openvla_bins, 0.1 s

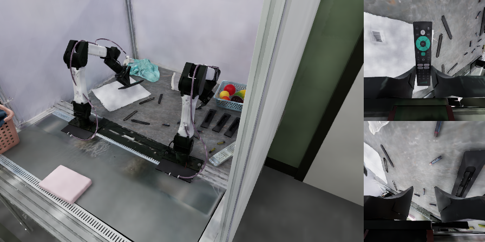R 79 -110 1414, -30 38 88, 77 64 -2, 61. L -352 -241 1568, 63 56 54, 61 7 -79, 44. Camera 902, 0 -77 -64

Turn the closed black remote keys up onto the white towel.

136 132 127 123 134 117 178 122 127 133 138 124 134 0
